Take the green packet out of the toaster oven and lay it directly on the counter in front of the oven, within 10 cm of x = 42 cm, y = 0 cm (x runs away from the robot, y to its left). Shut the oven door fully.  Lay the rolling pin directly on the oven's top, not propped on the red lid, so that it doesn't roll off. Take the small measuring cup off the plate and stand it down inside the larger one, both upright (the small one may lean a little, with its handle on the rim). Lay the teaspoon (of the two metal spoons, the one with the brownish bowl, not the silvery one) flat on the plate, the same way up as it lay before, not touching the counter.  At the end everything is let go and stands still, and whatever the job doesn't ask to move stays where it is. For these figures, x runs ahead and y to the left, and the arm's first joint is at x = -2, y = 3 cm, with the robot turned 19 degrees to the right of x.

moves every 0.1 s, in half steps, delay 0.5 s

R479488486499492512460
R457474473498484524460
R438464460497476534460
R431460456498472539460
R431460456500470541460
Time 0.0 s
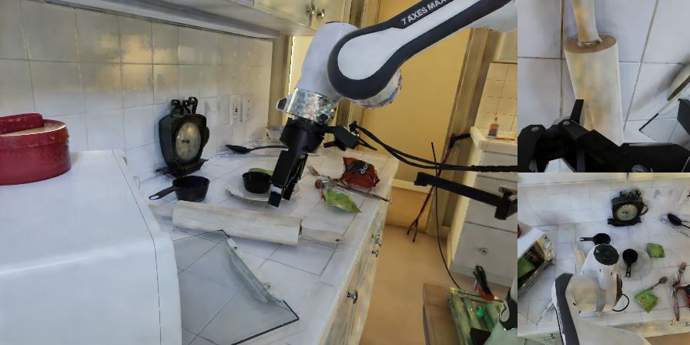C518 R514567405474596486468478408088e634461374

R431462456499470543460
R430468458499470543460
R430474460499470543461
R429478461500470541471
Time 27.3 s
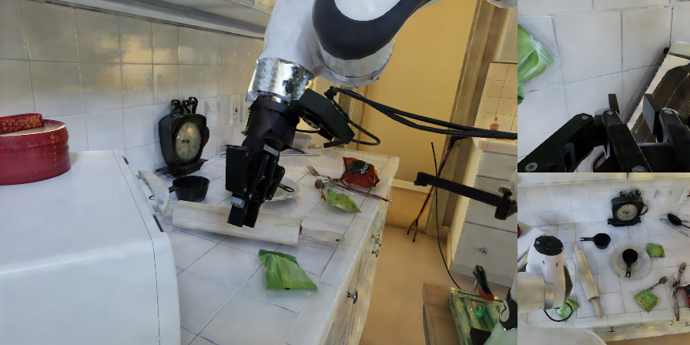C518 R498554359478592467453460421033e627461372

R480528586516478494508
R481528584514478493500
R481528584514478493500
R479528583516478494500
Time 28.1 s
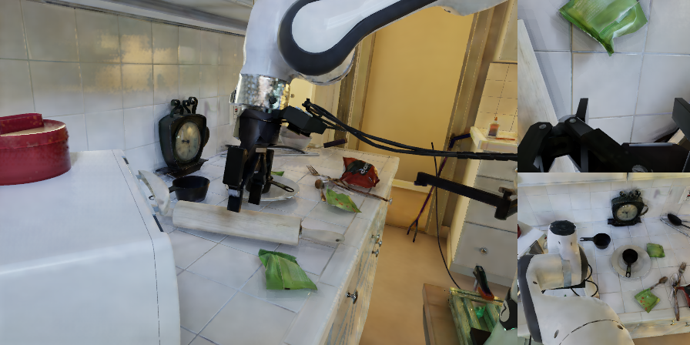C518 R497562386490598483462480410080e617462375

R482522545507484496500
R484522546507484498500
R486518531505486497500
R485518525504486499500
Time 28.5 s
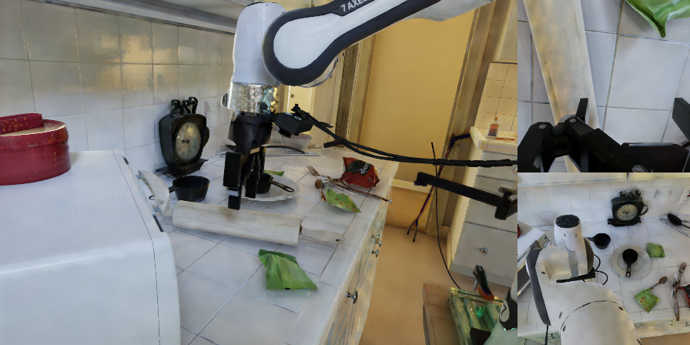C518 R496566400495599491467490406080e611464377

R486516521504486499500
R487516519504488499500
R485514517502488500500
R485514517502488500500
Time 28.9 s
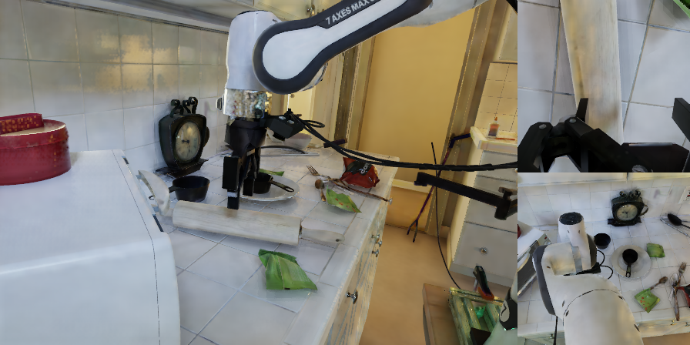C518 R496568407498600495471495405080e606465379

R485514517502488500500
R485514517502490500500
R484514515502490500500
R485510509501490502500
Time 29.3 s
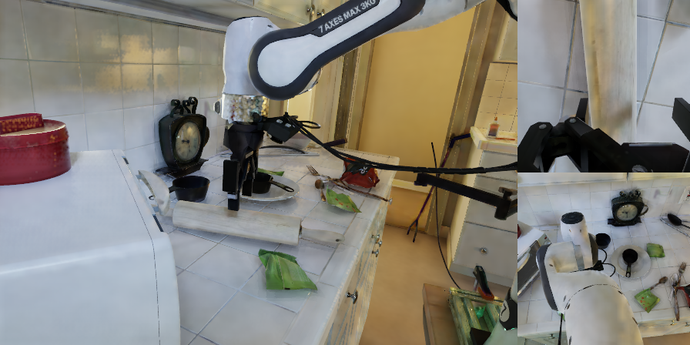C518 R495570411500600498473498404080e604466379

R485508502501490502500
R486506499499490504500
R486504499499490504500
R486504499499490504500
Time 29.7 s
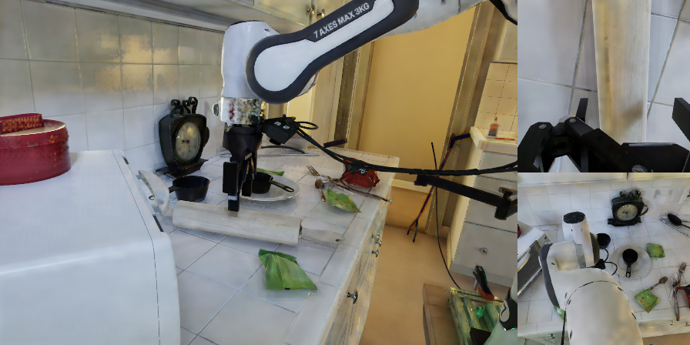C518 R495572414501600499474500404080e603466380

R486504499499492504500
R486504497499494504500
R488504497
R489504495
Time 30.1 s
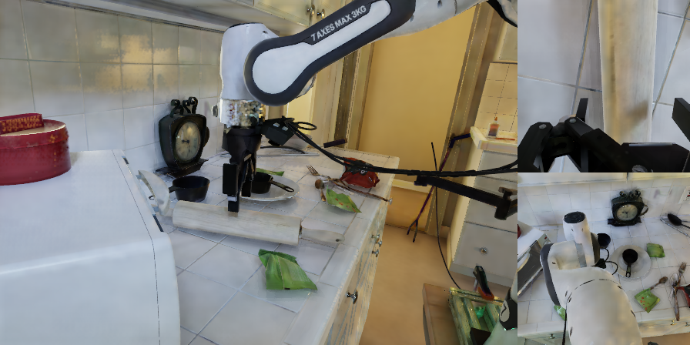C518 R495572415502600500474500403080e602467380

R493502494
R496500493
R498500493
R499498496
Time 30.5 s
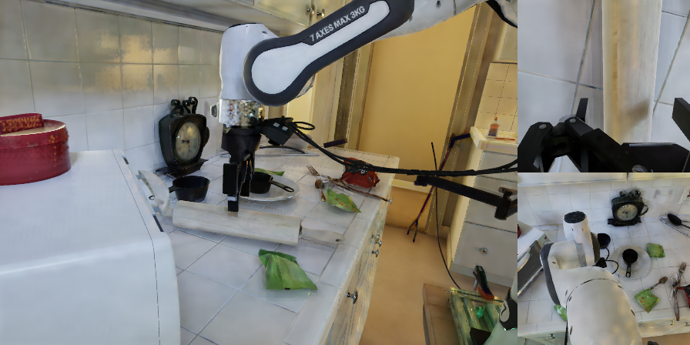C518 R494573416501600500477500403080e601467380

hold
hold
hold
hold
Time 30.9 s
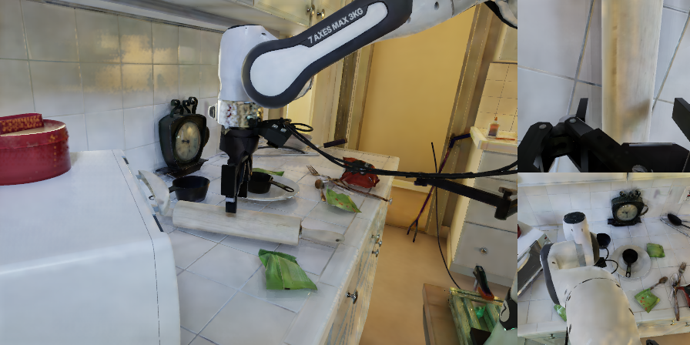C518 R493573415500600500478500402080e601467380

hold
R502516499
R502534499
R502552499
R505564497
R505560497
R507550498
R505536497
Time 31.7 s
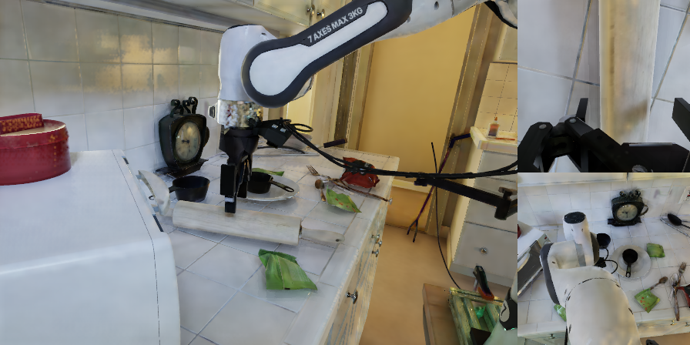C518 R493573415500600499478499402080e600467380

R507524498
R507516498
R507514498
R507510498
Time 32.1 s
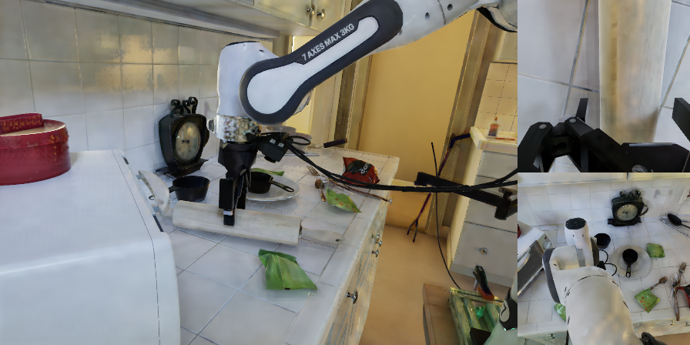C518 R493580415500600499478499403080e598468381

R507510496
R507508496500502500460
R507508496500502500460
R507506496500502500463
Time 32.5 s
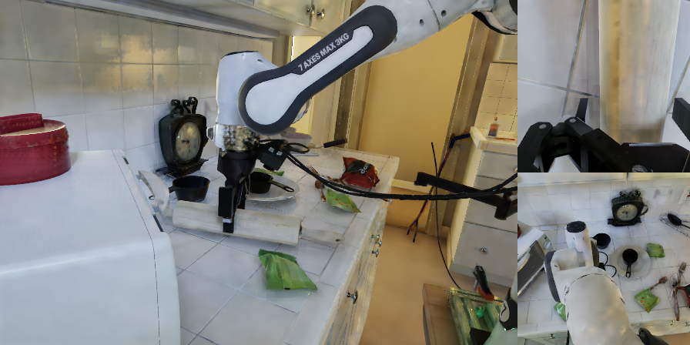C518 R492584415500600499478500403080e596469381

R507506498500502500472
R507506498500502500481
R507506498500502500481
R507506498500502500481
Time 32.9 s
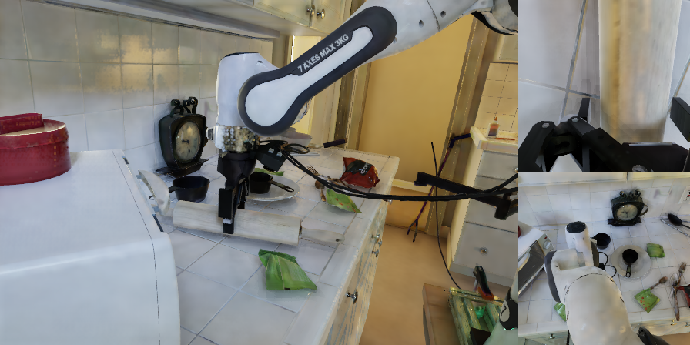C518 R492585415500600499478499403077e596469381

R507506498
R507506498
R507506498
R507506498
R507484498
R507464498
R507464498
R507464498
R507464498
R507464498
R509466496
R507474498
R504486499
hold
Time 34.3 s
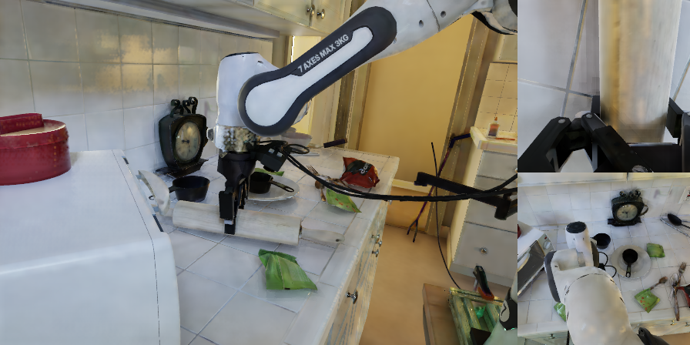C518 R492585415500600499478499403059e596469381

R500508502
R500510502
R500510502
R497508503
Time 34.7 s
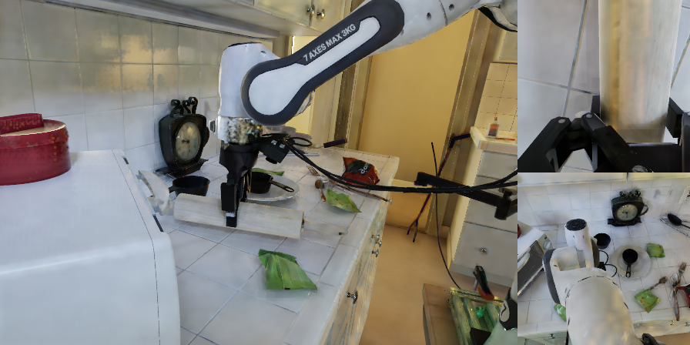C518 R493580415500600499477499403059e598468381

R497506503
R495506503
R495504505
R495502505
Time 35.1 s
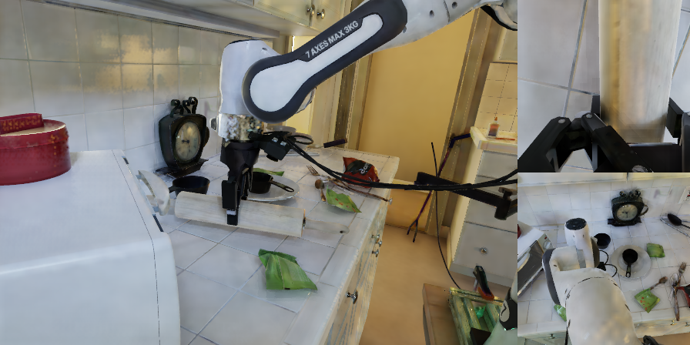C518 R494579414500600499477499403059e599468381

R493500504
R493498504
R493498504
R493452496501504502490
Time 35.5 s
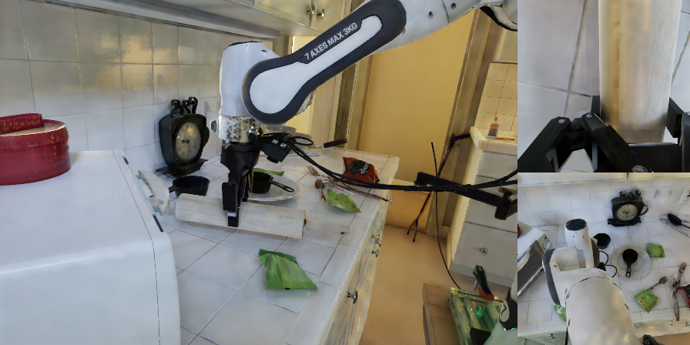C518 R494580414500600499477499403059e599468381

R495406486499508504490
R500378461493522504490
R510362435488534505490
R518366414483544508490
R521376400479548509490
R522386396477550509490
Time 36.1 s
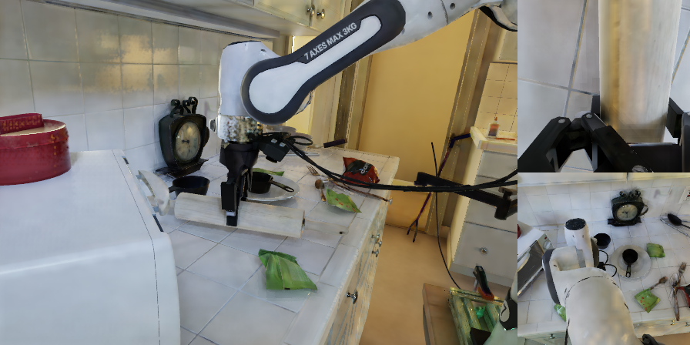C518 R493579414500600499476499403059e599468380

R524392397477550509490
R522396396477550509490
R520398396477550509490
R509404391477548511490
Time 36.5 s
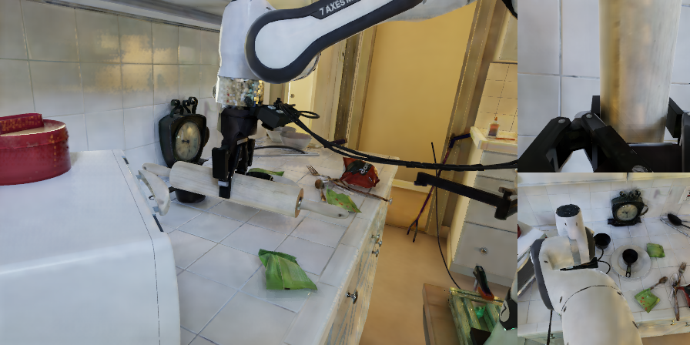C518 R491563410496600498463497407059e605465379

R499410388479548511490
R488428394479542509490
R477444401482536508490
R460460412483532508490
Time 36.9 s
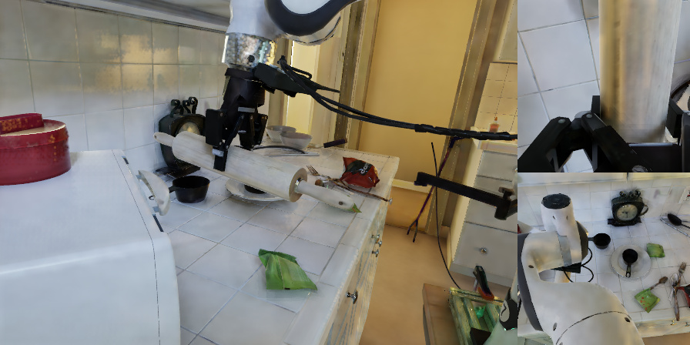C518 R490544395487599492438486423059e615463376

R446470418487528509490
R433480421487524509490
R423488423490522508490
R415496427490520506490
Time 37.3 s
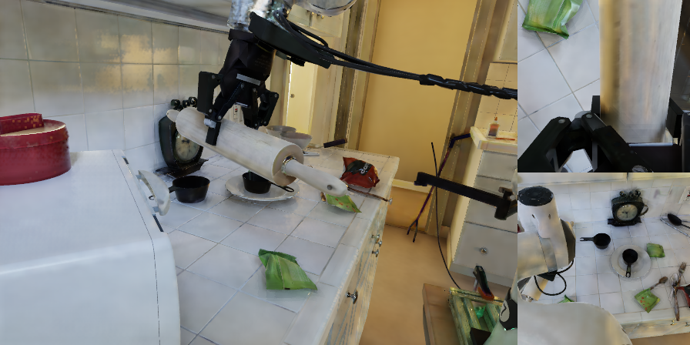C518 R489532381480597489423477441059e622462374

R412500430492518506490
R409500434494518507490
R409498436494518507490
R411498434496518507490
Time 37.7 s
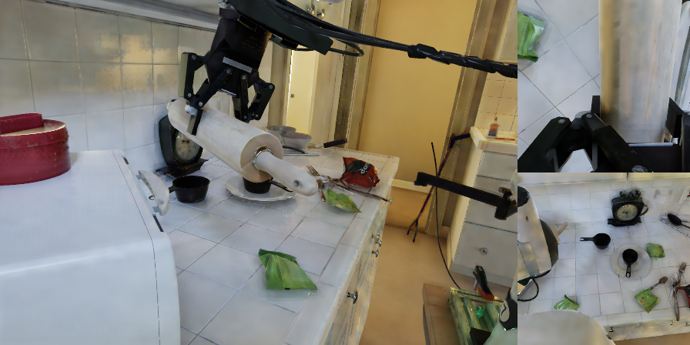C518 R483527369474596488416471453059e621462372

R411496434496518507490
R413502437497516505490
R415506437495516505490
R426520450495512505490
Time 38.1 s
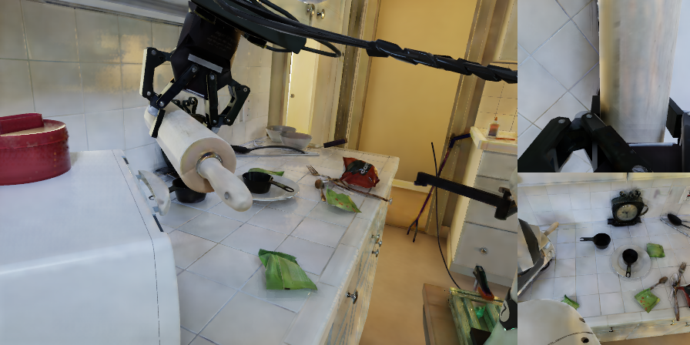C518 R473527359470595488413467463059e613463371

R437532463495508505490
R458534479497504503490
R471532491
R483522494
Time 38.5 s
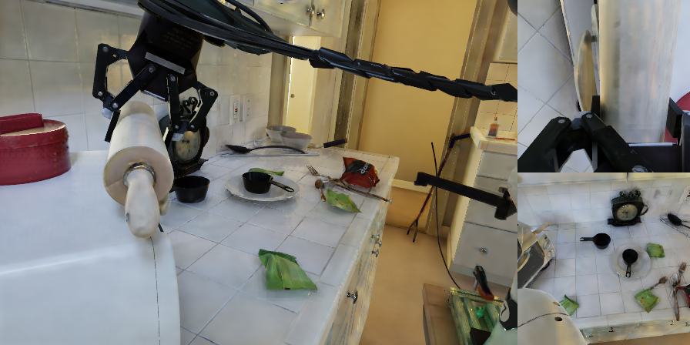C518 R462527350466594490411465471059e604465370

R489514495
R493508494
R495508495
R495508495
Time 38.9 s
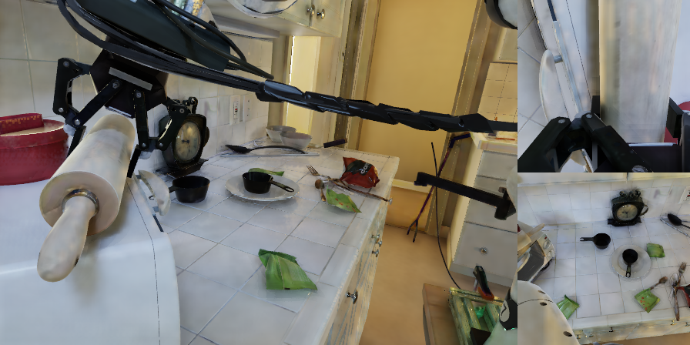C518 R455532345465593490410463475059e597468369

R497508495
R497506495498500501521
R497506495498500501521
R497506495498500501521
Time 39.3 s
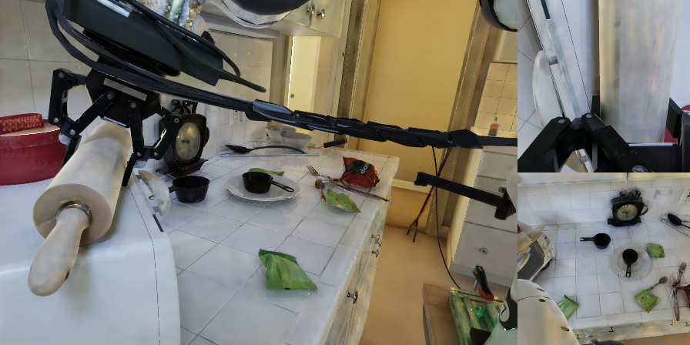C518 R454534345465593490410463475059e596469369

R503510497499500498513
R522476502499500498505
R540440506
R564430510
R585432513
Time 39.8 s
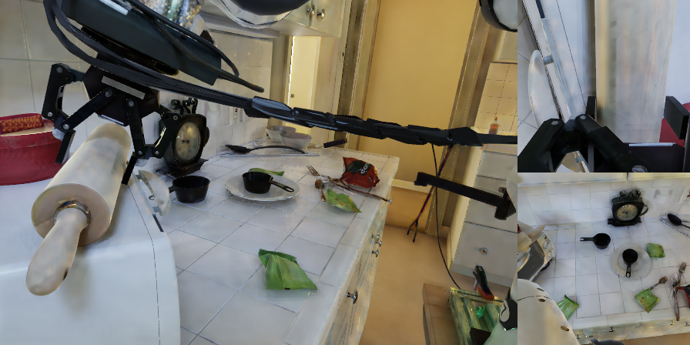C518 R453533345463592490411462475067e596469369

R602452513500500494500
R610476513498500491500
R610492513498500491500
R602500511498500493500
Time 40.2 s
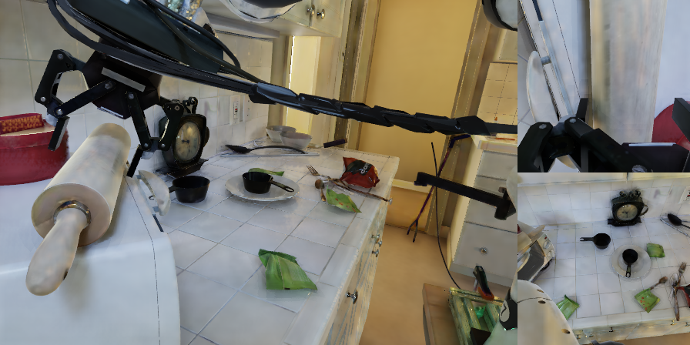C518 R453530344462592490412460475080e598468369

R590502510498500493500
R570506509496500493500
R560506507496500493500
R554508507496500493500
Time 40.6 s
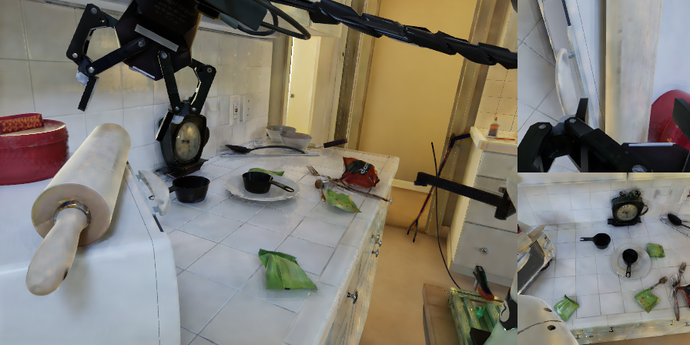C518 R461520345461592491412460475080e606465369

R549508508496500493500
R548506508496500493500
R548506508495500495500
R546504507497500495500
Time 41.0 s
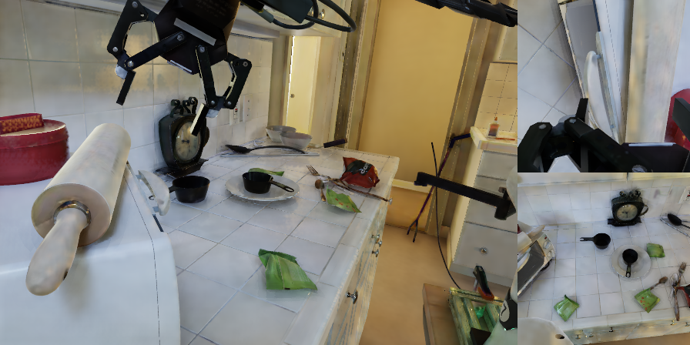C518 R472518346461592491412460475080e616462369

R546504507497500495500
R542506506497500495500
R535506507496500493500
R530508505496500493500
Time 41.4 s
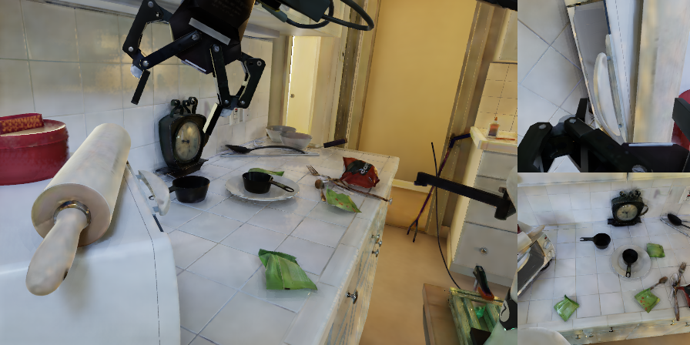C518 R475518346462592491412461475080e620462370

R524510504496500493500
R521510505496500493500
R521510505496500493500
R521510505495500495500
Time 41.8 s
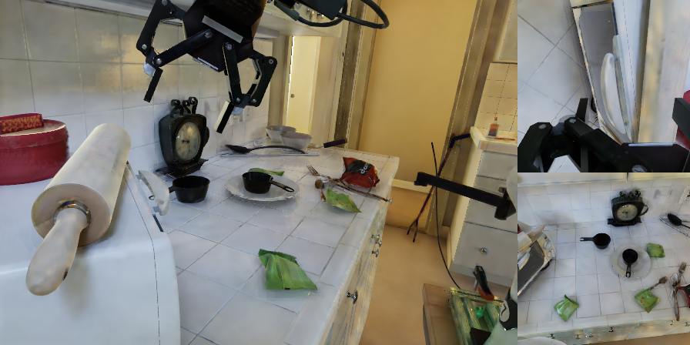C518 R479517347461592491412460475080e623461370

R517506504
R514504503
R510500502
R504500501
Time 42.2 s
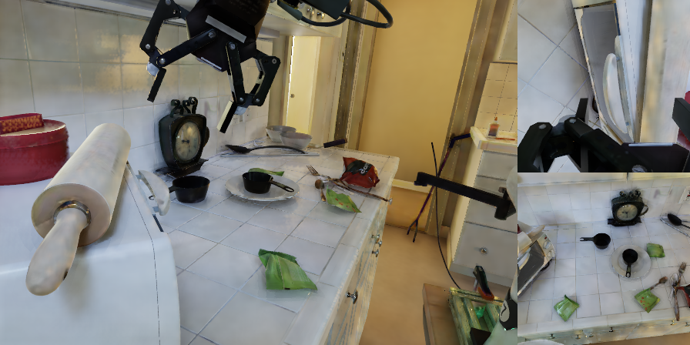C518 R480517347462592491411461475080e624461370

hold
hold
hold
hold
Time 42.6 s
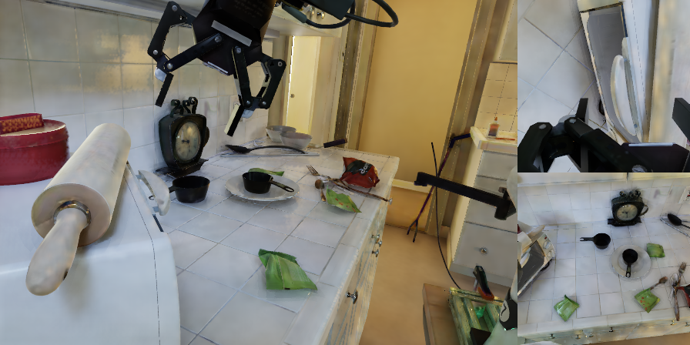C518 R482518347464593490410462477080e625461370

hold
hold
hold
hold
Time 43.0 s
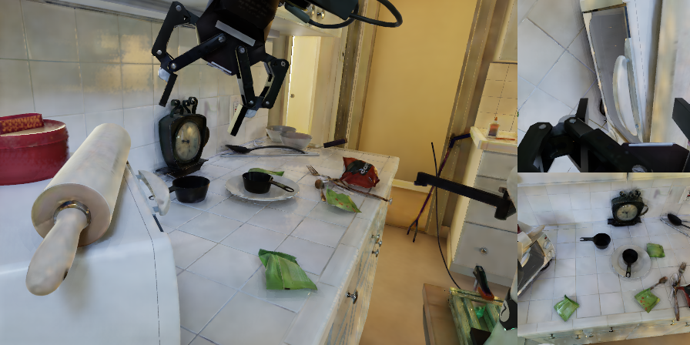C518 R483518347464593489411462476080e626461370

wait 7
R494502507502498500500e496500501
R491510527504496501500e494500500
R486522556508494500500e491500504
R481538592512492501500e488500505
R480554627516490502500e485500509
R483568657520486503500e485502511
R491580681524482502500e484502513
R503586699529480501500e484502515
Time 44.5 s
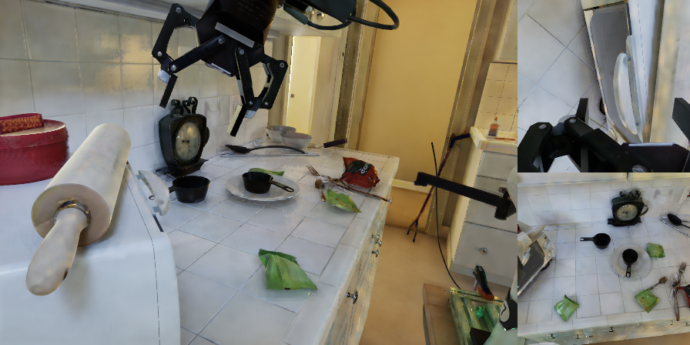C518 R482519349464593490411463475081e625461370

R519592711532476498500e485502517
R535596719534474496500e487502519
R551598721534474494500e489502520
R569598717533472492500e491502520
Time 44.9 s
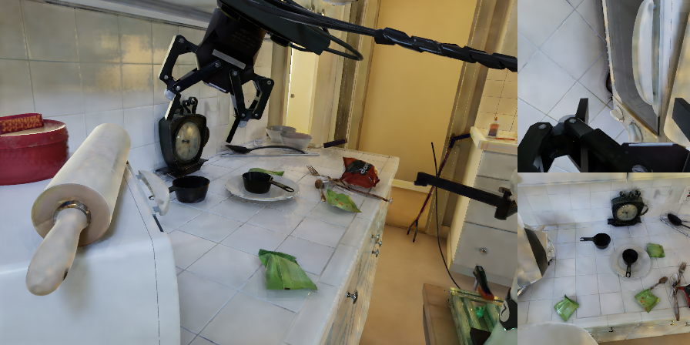C518 R480526368465593494412465468081e623461372

R584596707532470489500e493502521
R595592695532470489500e495502521
R601586678530470489500e497502522
R605580656526472488500e499502520
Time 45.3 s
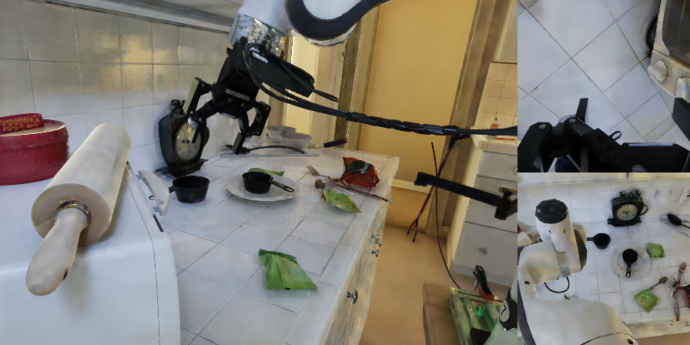C518 R482538397466594501415470456081e621462374

R604572634524474487500e501502519
R596562611522476487500e502502515
R583550587519478488500e503502511
R564538564517482492500e502500507
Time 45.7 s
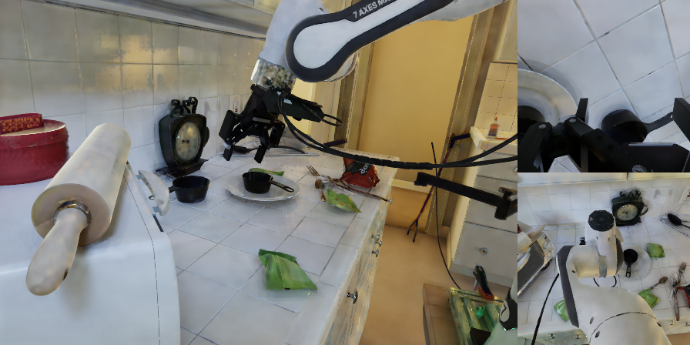C518 R496555435471595511422483440081e618462378

R542524539512486495500e503500503
R520510519509490496500e502500500
R503502505509492498500
R497498497506494500500
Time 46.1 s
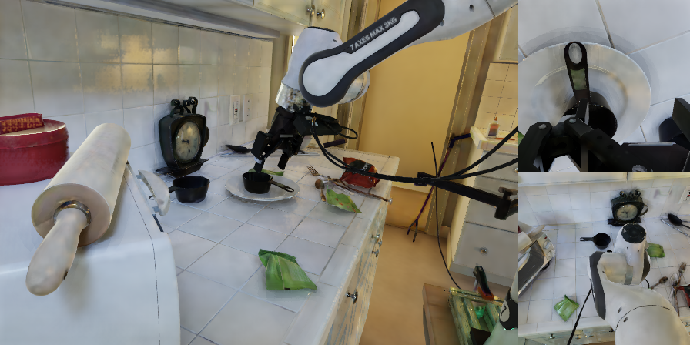C518 R512566457475596516428493431081e618463382

R495498497506494500500
R498500500506496500500
R498500500506496500500
R500500500506496500500
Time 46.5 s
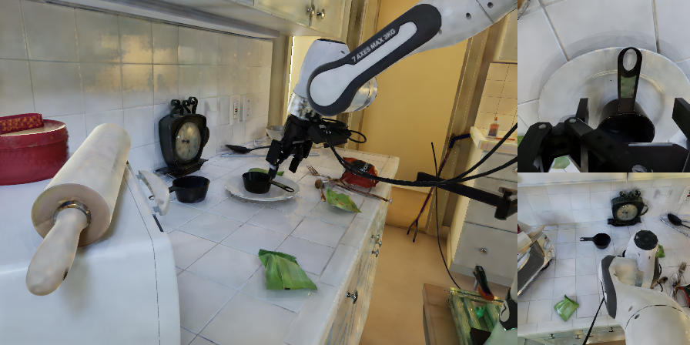C518 R519570464477596518431497428081e618463383

hold
hold
hold
R502496499
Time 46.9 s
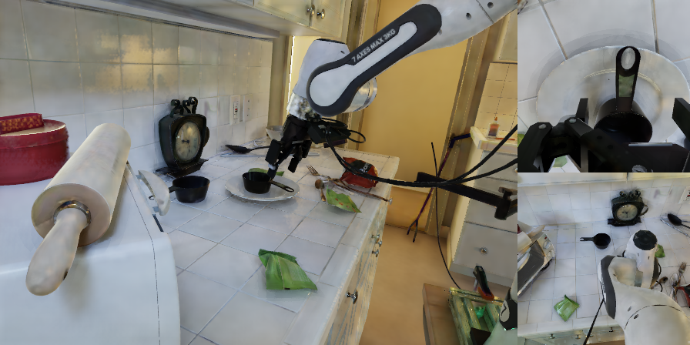C518 R519570464477595519432498426081e618463383

R502496499
R498516501500502500468
R493534504500502500468
R493534504500502500471
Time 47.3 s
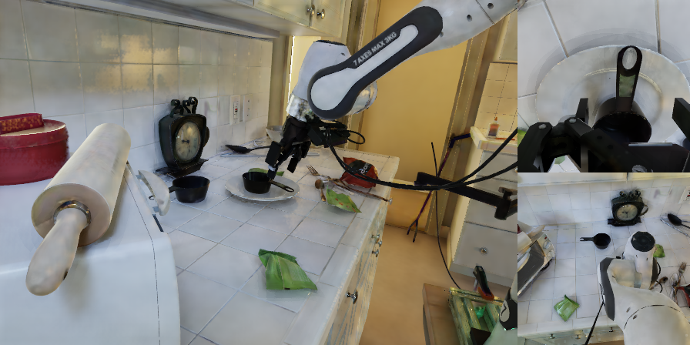C518 R519571464477595520434500425081e618463383

R490538506498502500480
R489536510498502500489
R487530509
R487526509
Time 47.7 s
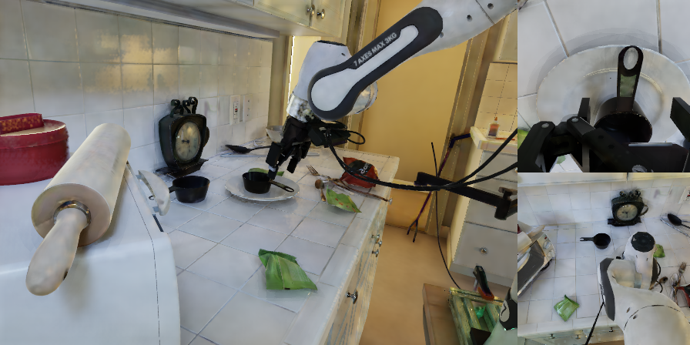C518 R519571464477595521434500425073e618463383

R488520507
R488516507
R488512505
R490510506
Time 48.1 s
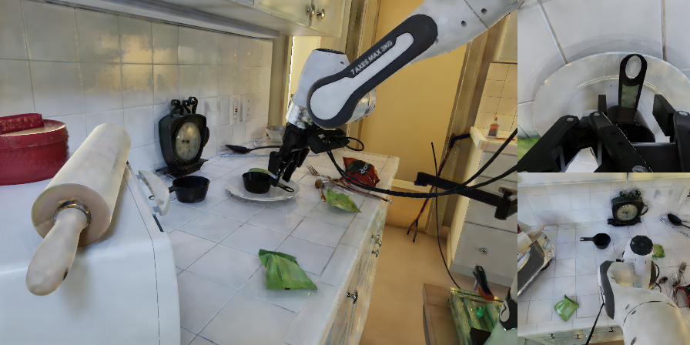C518 R519575465477595521434500425048e616463384

R490508506498502501460
R490508506498502501460
R490508506498502501460
R491508504498500501469
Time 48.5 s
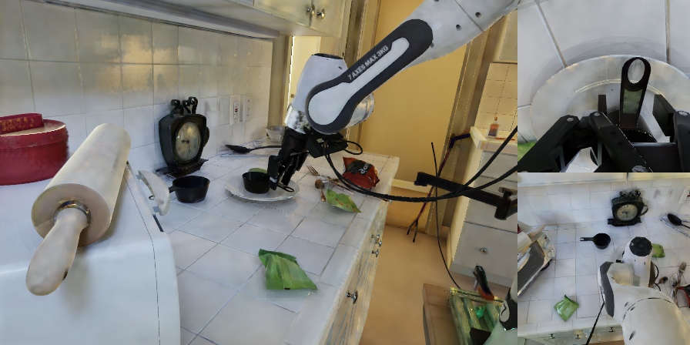C518 R518578465477595521434501425048e614464385

R491506504498500501478
R491506504498500500482
R493506502498500500482
R493504502498498500482
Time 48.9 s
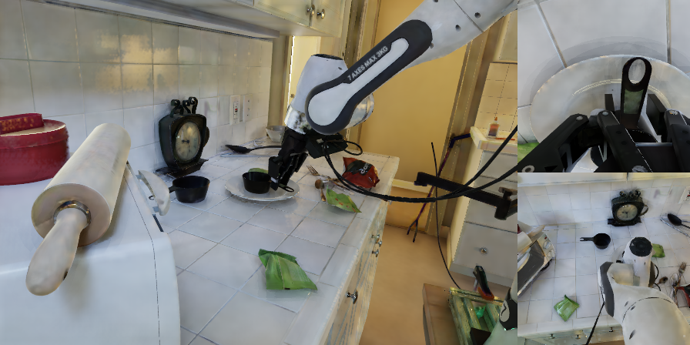C518 R518578465477595521434501425031e614464385

R496504501
hold
hold
hold
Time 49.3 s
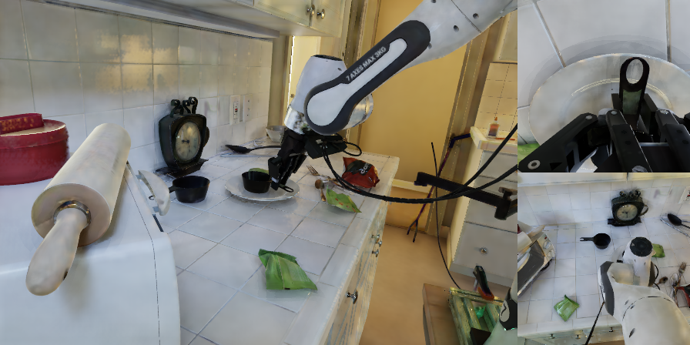C518 R518578466477595521433500426023e613464386

R503478497
R503458497
R503458497
R503462495
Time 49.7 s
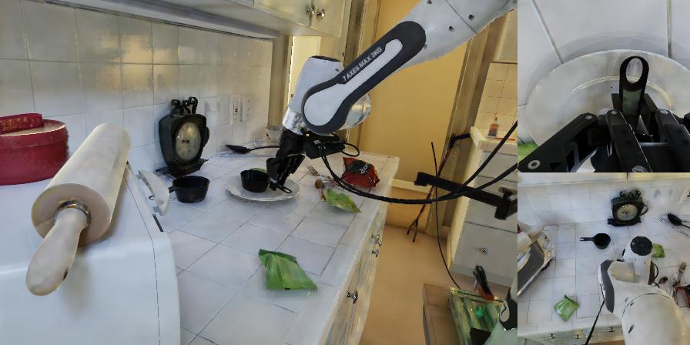C518 R517579466476595520433499425023e612465386

R508470492
R511476490
R511478490
R511478490
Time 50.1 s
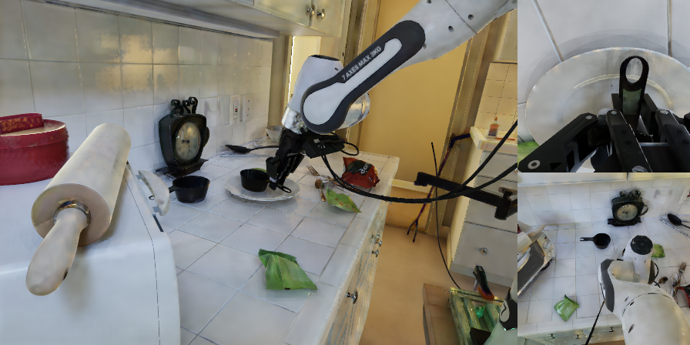C518 R517578466476595520434499425023e612465387

R510480492
R508484494
R505494495
R505502497
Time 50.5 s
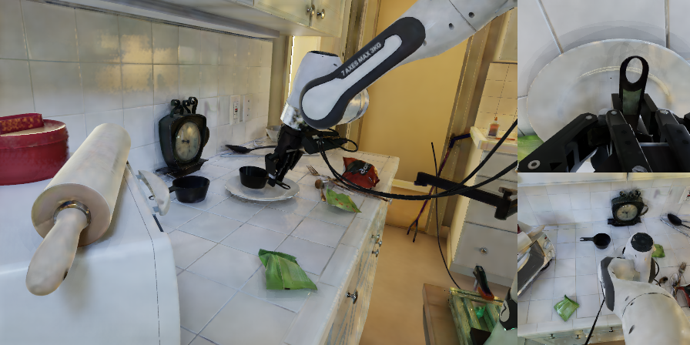C518 R516576467476595520434499425023e613464386

R505506497
R502508499
R502504500
hold
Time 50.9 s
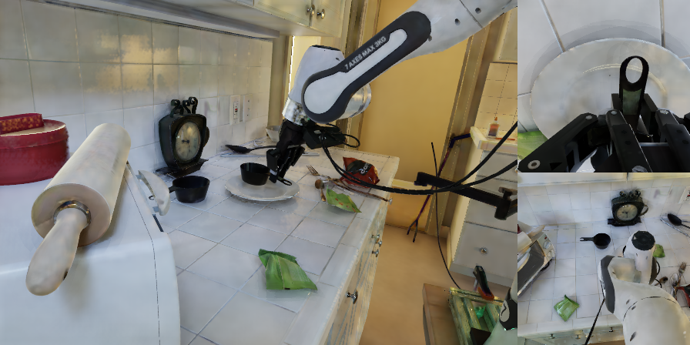C518 R516573466476595520434499425023e615464385

hold
hold
hold
hold
